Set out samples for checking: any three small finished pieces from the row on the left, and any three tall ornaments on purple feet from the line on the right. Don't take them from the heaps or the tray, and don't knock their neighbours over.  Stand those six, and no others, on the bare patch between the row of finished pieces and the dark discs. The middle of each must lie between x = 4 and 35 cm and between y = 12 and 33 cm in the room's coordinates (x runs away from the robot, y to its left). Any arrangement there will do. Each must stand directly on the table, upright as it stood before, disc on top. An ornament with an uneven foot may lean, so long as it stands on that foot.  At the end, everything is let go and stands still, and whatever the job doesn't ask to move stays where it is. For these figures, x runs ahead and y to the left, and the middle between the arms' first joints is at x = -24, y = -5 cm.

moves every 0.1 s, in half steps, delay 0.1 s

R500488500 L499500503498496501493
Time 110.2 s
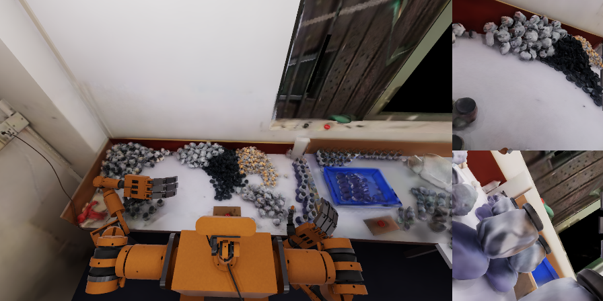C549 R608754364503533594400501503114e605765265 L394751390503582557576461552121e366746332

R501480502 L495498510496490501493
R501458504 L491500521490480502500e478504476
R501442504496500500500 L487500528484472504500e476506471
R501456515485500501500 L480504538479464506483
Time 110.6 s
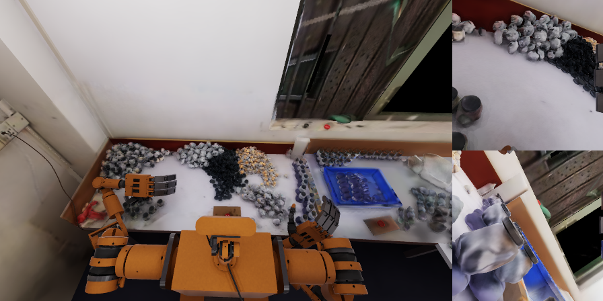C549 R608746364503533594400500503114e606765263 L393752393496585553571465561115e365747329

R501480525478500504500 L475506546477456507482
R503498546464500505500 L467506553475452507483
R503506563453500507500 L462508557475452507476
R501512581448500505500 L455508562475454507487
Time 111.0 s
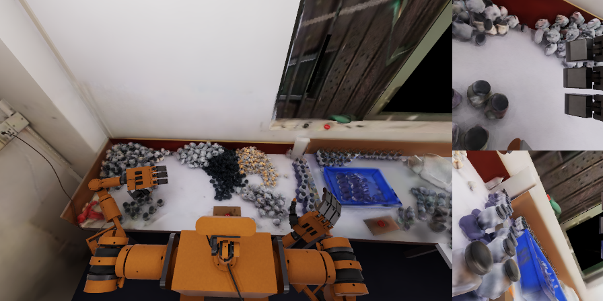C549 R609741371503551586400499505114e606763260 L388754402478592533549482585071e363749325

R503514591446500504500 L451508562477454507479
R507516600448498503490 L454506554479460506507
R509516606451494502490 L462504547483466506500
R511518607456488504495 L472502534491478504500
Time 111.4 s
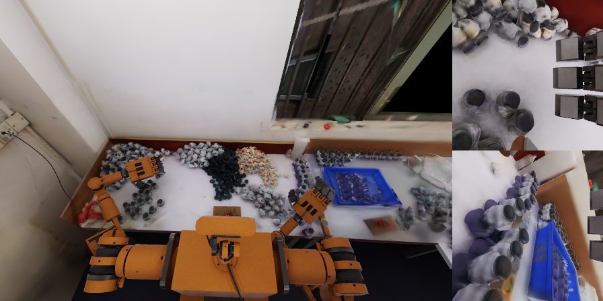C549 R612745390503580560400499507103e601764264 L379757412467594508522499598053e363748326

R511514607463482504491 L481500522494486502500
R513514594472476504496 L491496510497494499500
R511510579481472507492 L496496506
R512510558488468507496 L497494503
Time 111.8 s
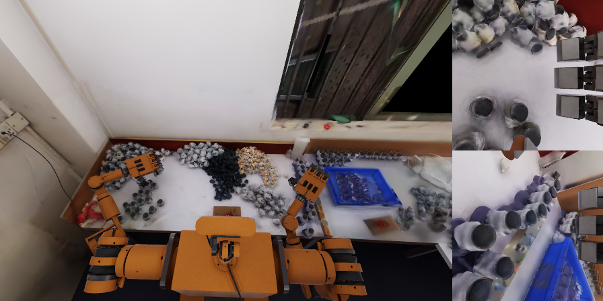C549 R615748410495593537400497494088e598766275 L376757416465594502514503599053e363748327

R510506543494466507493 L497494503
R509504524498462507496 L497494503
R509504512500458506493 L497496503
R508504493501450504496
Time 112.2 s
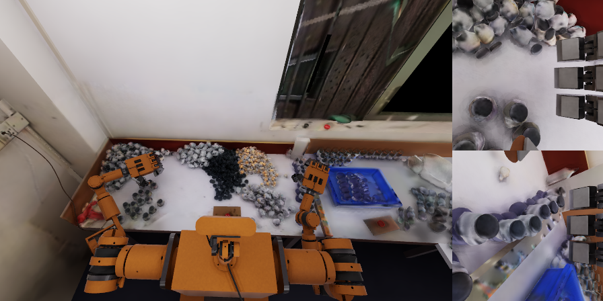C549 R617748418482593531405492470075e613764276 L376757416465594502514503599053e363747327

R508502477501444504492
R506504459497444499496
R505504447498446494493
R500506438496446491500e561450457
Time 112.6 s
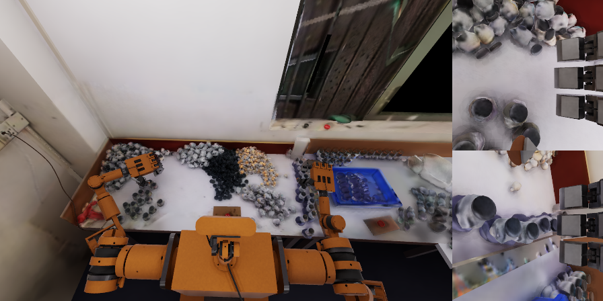C549 R619747413469592523424491436060e639753268 L376757416465594502514503599053e363747327

R499506432498448488494
R497504426496450484493
R496502422496450484500e551452487
R497502413497450482500
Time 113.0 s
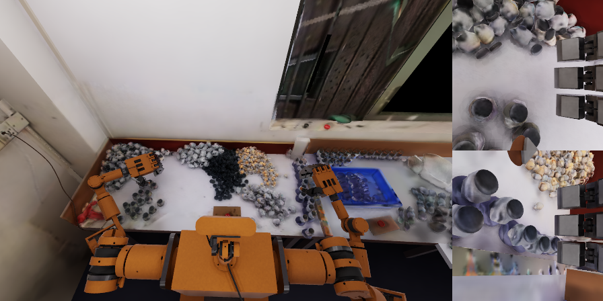C549 R618748399471595510452494413054e649744262 L376757416465594502514503599053e363747327

R497502409499448481500
R495502403501446480500
R498502400501448480500
R496500396502448478500
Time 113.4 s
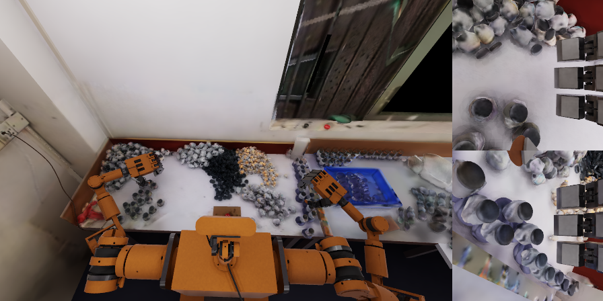C549 R617749381483599501486498401054e659735262 L376757416465594502514503599053e363747327

R498500396502446478500
R498500396503446480500
R501498397505448479500
R499500397505448479500
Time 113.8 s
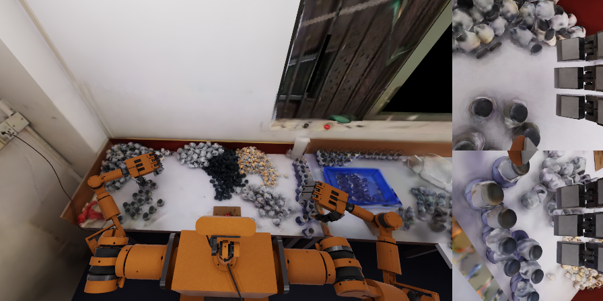C549 R617749359499600499524500403054e666727264 L376757416465594502514503599053e363747327

R500500399505448479500
R501498414504456481500
R502498428502462484500
R503500452503474490500
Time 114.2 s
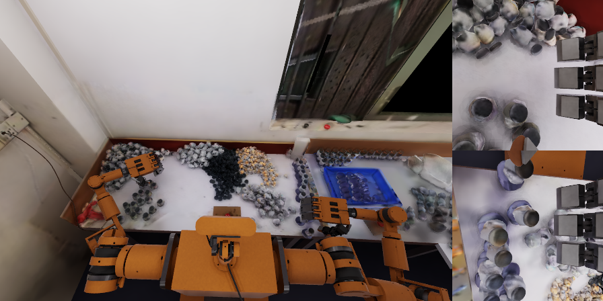C549 R617749341513599504554497416054e670721266 L376757416465594502514503599053e363747327

R503500469502484495500
R501500487501492497500
R500500494
hold
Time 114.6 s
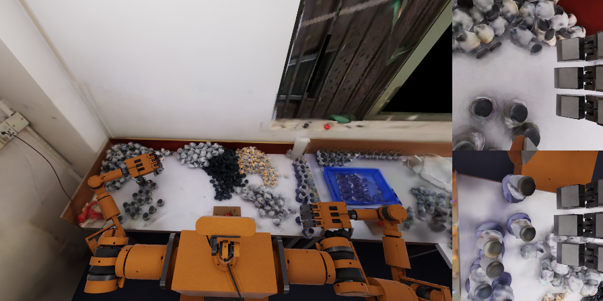C549 R617749336516598507562496422054e671720267 L376757416465594502514503599053e363747327

hold
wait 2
R502502499502496499500 L494506502
R500504500504492499500 L487512505
R499506503508482499500 L473528508
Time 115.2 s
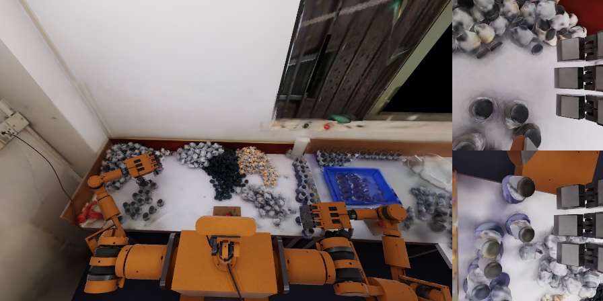C549 R617749335516598508564496423054e671720269 L375758417466594501513503599053e362747327

R498510505515474499500 L464542512499498503500
R497514508518466497500 L477548507
R497516508520462497500 L490550502
R498516507518466497500 L498536501
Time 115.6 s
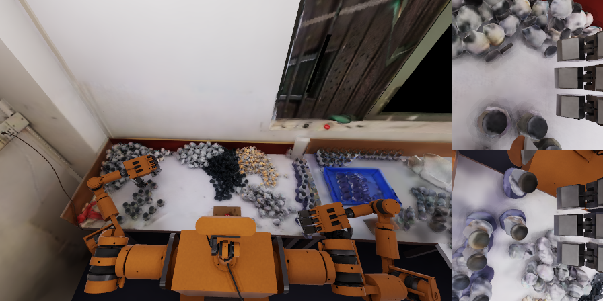C549 R617751336515596522578502438054e669727278 L370765419464593502513503599053e361746327

R498518505515474499500 L499524498
R500534504508486499500 L501512502500500500492
R501550502504494499500 L501504504500500500492
R499542498 L501500504500500500492
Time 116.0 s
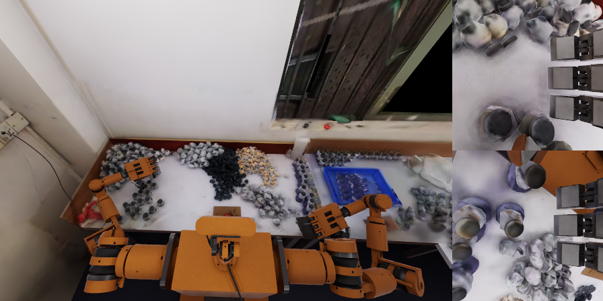C549 R616757338512594533587506451054e665732285 L369770418464593501513504599044e362747326

R499528498 L502500506500500500488
R497514499498500501490 L501498504500500500496
R497504499498500501490 L500498500500500500492
R496500501500500500492 L500500500500500500496
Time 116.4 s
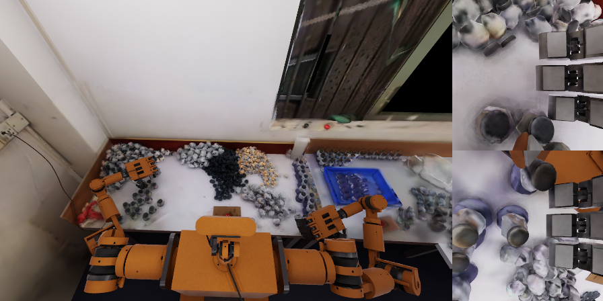C549 R616762338512594533587506451043e664734285 L370770419464593501513504599025e362747326

R496500500500500500488 L500500500500500500495
R497500499500500500496 L500498500500500500505
R498498501500500500491
L499494509
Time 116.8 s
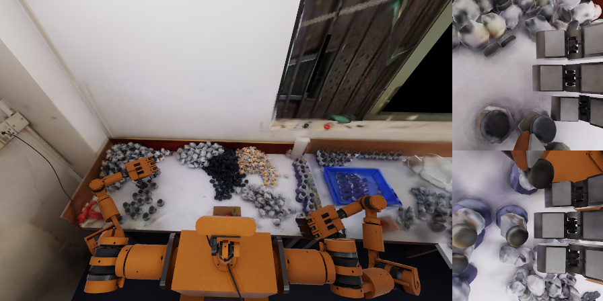C549 R616762338512594532587505451025e664734285 L370770419464593501513504599020e362747326

R499498498500498500495 L498490518
L499466513
L500446504
R500490500 L499450503
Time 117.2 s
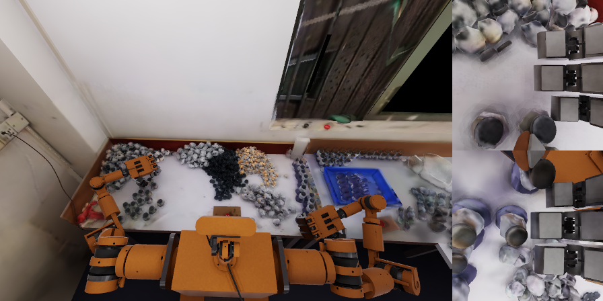C549 R616762338512594532587505451020e664734286 L370766421465594500513505599020e361745329

R500478500e512486498 L499462503
R500458500e518478502 L498480501
R502442499 L500494500
R501450502
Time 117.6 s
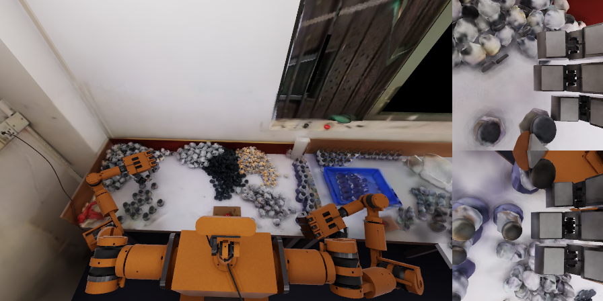C549 R615756337512594531587505452020e666732286 L370759422465594501513504599020e360743331

R501466502
R500484500
R500496500
hold
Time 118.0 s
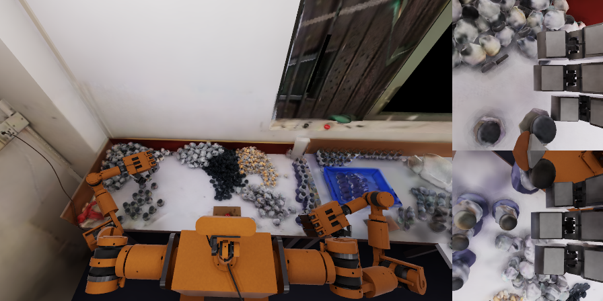C549 R615750337512594532587505452020e667730287 L370759422464593501513504599020e360743331

hold
L505492496500502500500
L508484493501504497500
L522466479501510497500
L535452467500514500500
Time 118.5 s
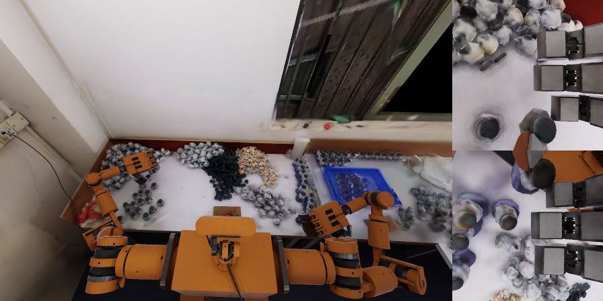C549 R615750337512594532587505452020e667730287 L372757420465594502515504599020e360743331

L551448450500518500500
L562448438502522499500
L571466428502526499500
L577484423500526500500
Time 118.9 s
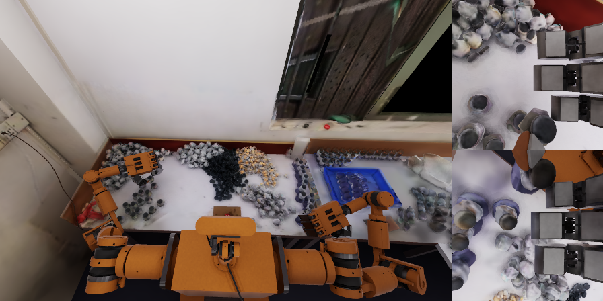C549 R615750337512594532587505452020e667730287 L382746409466594507528503596020e361744330

L579506420500526500500
L576520419500526500500
R485500501 L572536419500524500500
R474498504 L570542421500522500500
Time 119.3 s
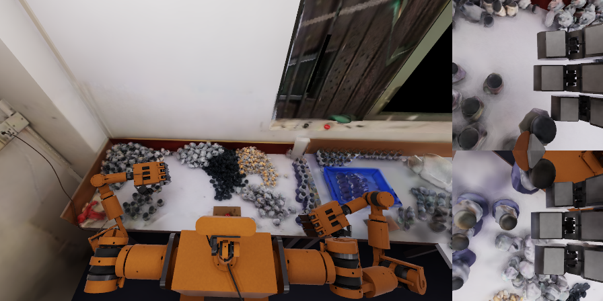C549 R615750337512594532587505452020e667730288 L398748393468594513546503589020e366750325

R443496509501498502500 L569550422500518500500
R419496512501496502500 L566552421500518500500
R391494516501494502500 L557554426500514500500
R371492522 L551554433499512498500
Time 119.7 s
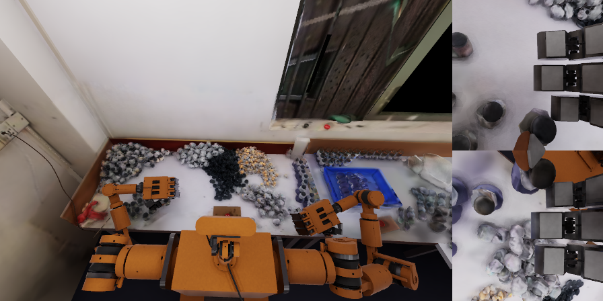C549 R602749339511594532588506453020e663734292 L412758377470594518557503582020e374758314

R363488529 L535554457497506499500
R364488531502498499500 L517552478
R362488532 L505538492
R362488532503502501500 L501524497
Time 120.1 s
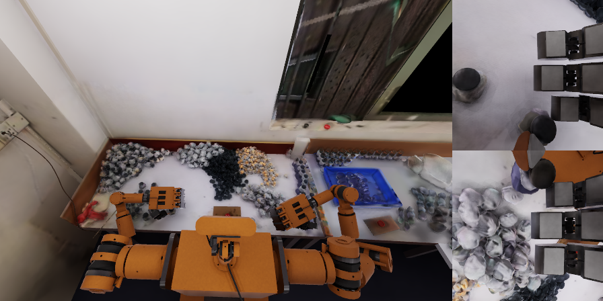C549 R574747345510594532589506455020e652742306 L418768369471594519561503579020e379762304

R364486531503504501500e435516570 L499510498500502500508
R363484529502506499500e431510572 L499504498500502500508
R363486527500508500500 L497500499500500500512
R362486525501508502500 L497500497500500500514
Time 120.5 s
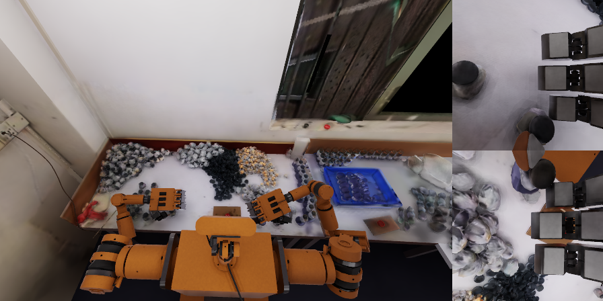C549 R546744351512594532587506451020e637746321 L418770368471594519561503579031e379763303

R361488524503510501500 L497500497500500500518
R361488524503514501500 L497500499500500500516
R360492522500516500500 L500490500
R360496520500518500500e416496537 L500478500
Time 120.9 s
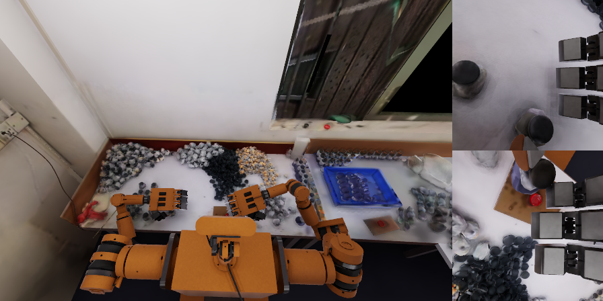C549 R517742356514594531582506444020e619747332 L418770368471594518561503579054e379763303

R361500517503520501500e414496527 L496460506
R362502519503520501500 L490446513501498497500e498490539
R362510519502518499500 L467446536504496494500e488482552
R362518519502516499500 L445454558505496492500
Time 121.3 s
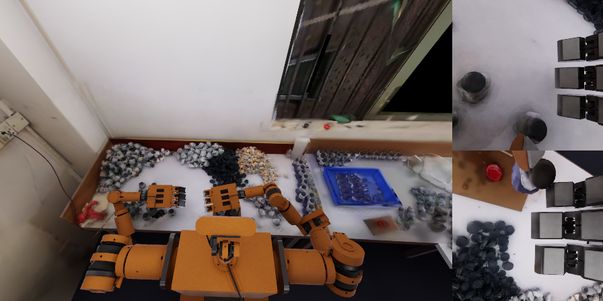C549 R489743360518594528574506433020e600746337 L416762370473594518561502579054e377761308

R365530518503514501500 L429464570505496492500
R368538519501510502500 L419470574504494494500
R382544516500508500500 L413478574501494497500
R395548512498506501500 L410484571497494499500
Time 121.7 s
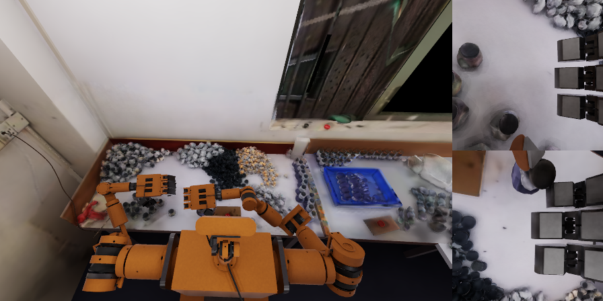C549 R462750364521594527567506426020e580745336 L401755384477595520557497582054e369754320

R433548509e464490497 L406492568496494501500
R464548501e489498498 L406496566497494503500
R485538501 L404500563496492506500
R496526500 L403502561497490508500
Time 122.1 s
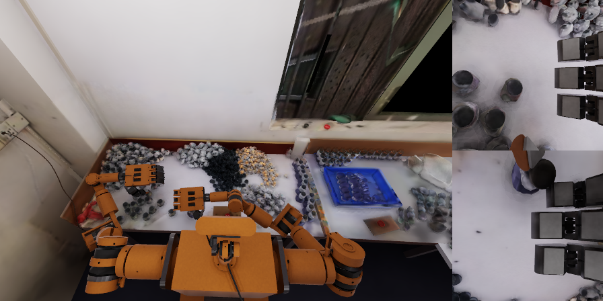C549 R449759366521594527566507425020e572744334 L381754399475595517554499584054e358742331

R500512500 L415502552498490507500
L427502543498490505500
L451502528499492503500
L470500516499496503500
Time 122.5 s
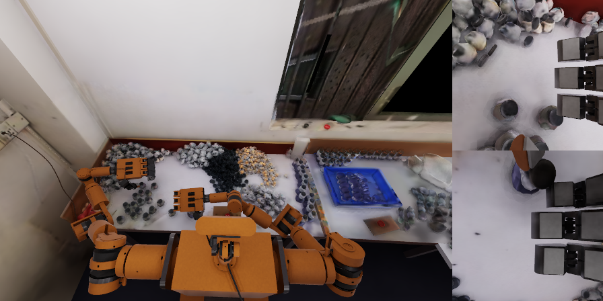C549 R449761366521594527566507425020e572744334 L365755409469594514548502588054e351730337

L488500507
L496498501
hold
hold
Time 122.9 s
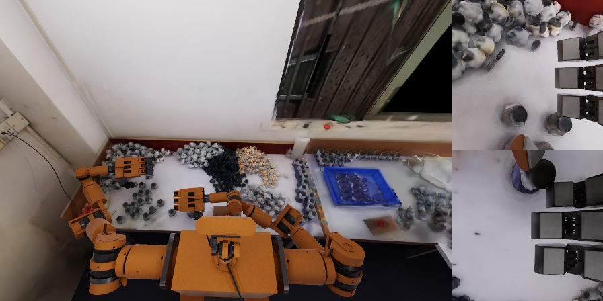C549 R449761366521594527566507425020e572744334 L362755411468594513547503588054e349727338

R502500499502502499508 L495508504
R502500499502502499508 L490516508
R503500497500500500512 L480534514
R503500497500500500512 L473548519500498500500
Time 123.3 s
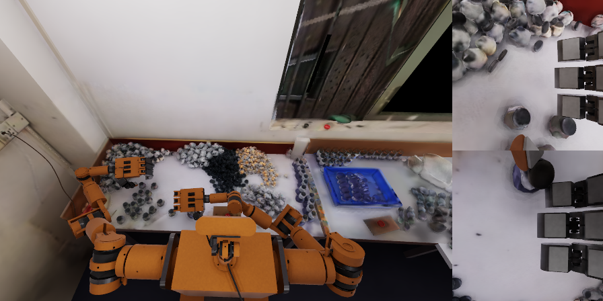C549 R449762366521594527565507424031e572745333 L361758412469594514547503588054e349725339

R504500499500500500520 L481552512
R504500499500500500516 L491552504
R502488499500500500505 L498538501
R499476498 L500522500
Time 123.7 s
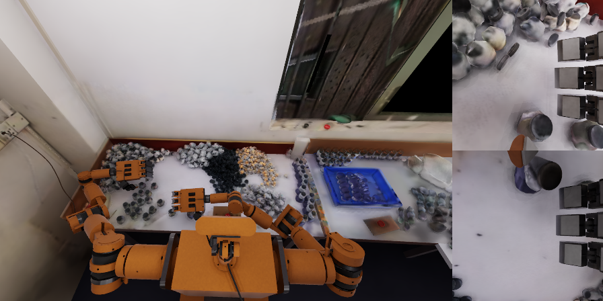C549 R449762365521594527565507425055e573745333 L357768414468594513546503589054e348720342

R508458499 L501510502500500500491
R517444500499500503500 L503502503500500500491
R549446500496498512500 L503500503498500501492
R581454499494498517500 L503500503500500500488
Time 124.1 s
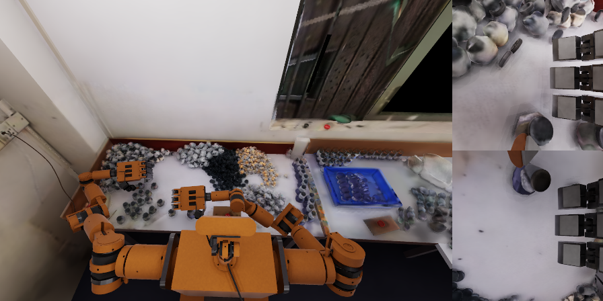C549 R452752364519595526566507425055e576744335 L357770414468594513546503589038e348719343

R609462499492498518500 L501498502500500500496
R625468497490498519500e623524491 L500500500500500500492
R632476496489498515500e629518484 L500498500500500500496
R633482496490498513500 L500498500500500500495
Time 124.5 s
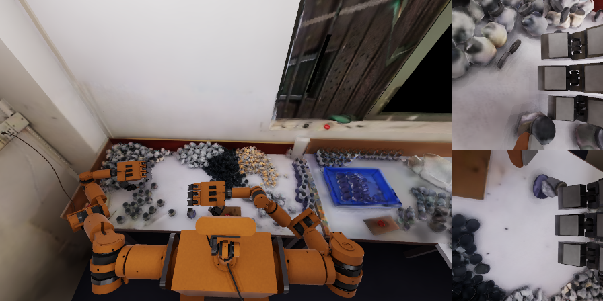C549 R475744364505598520566512426055e596749334 L357770414468594513546504589021e349719343

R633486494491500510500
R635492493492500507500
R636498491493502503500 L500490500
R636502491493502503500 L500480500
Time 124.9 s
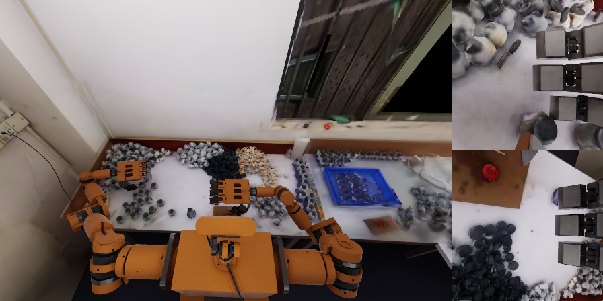C549 R502741363498599515566512426055e619751326 L357770414468594513546504589019e349719343

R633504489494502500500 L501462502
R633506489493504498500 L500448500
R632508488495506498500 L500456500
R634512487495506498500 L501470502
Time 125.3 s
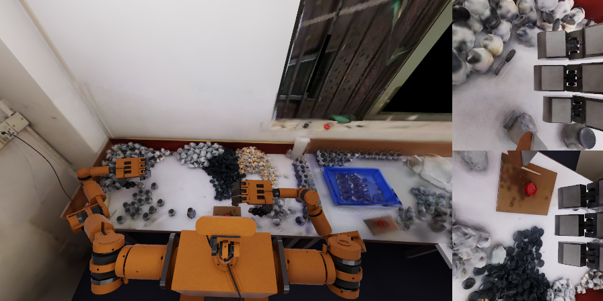C549 R530741362497599511564510424055e638749314 L358761415468594513546503589019e348720343

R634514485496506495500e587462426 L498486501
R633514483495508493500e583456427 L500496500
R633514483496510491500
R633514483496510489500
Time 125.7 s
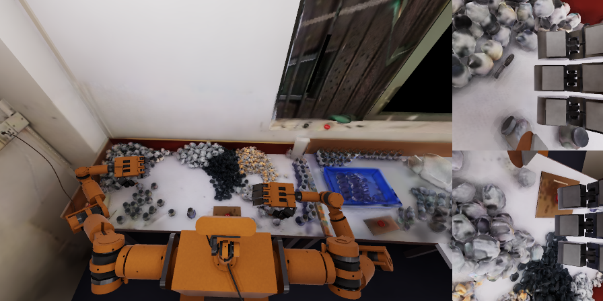C549 R557742359500600509561507421055e655742299 L358759415468594513546503589019e348720342

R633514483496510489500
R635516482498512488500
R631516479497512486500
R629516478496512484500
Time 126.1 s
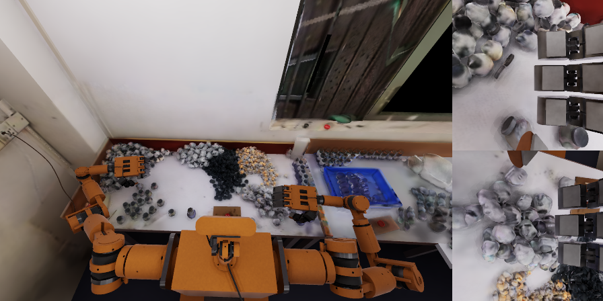C549 R585745356507599508555502416055e667730284 L358759415468594513546503589019e348720342

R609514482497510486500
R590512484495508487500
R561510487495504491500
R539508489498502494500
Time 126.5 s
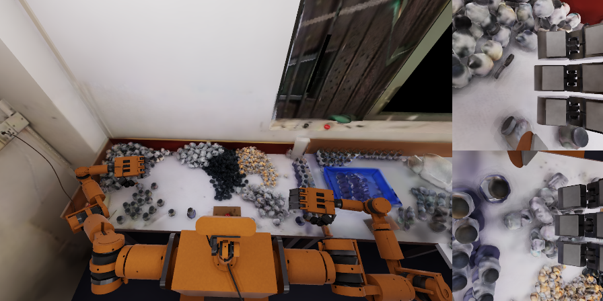C549 R606746354516599505549497413055e673718274 L358759415468594513546503589019e348720342

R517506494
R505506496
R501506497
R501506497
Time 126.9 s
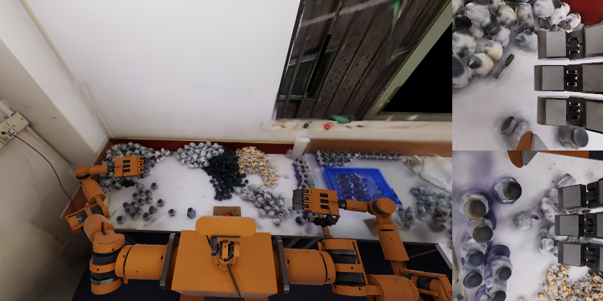C549 R609747353517598505548496412055e674716272 L358759415468594513546503589019e348720342

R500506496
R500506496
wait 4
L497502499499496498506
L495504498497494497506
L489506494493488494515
